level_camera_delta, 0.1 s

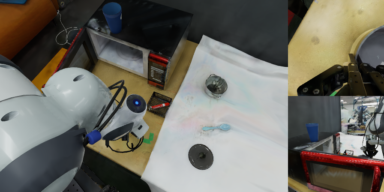R -108 875 254, -24 97 2, -7 -4 100, 5. Camera 955, 0 89 45, 100 0 0

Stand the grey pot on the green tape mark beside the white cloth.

R500502500500500500495
